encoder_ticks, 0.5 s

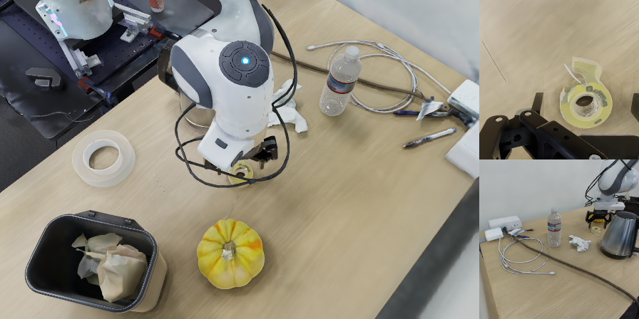R joints -6 34 1 -113 0 146 33, 601 -58 27, -3 1 -100, 64 77 -1, 88. Camera 825 -312 743, -30 34 -89, 75 66 0
1981,2433,2054,761,2052,3713,2426,88

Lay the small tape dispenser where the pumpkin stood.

1975,2453,2058,767,2036,3737,2406,88
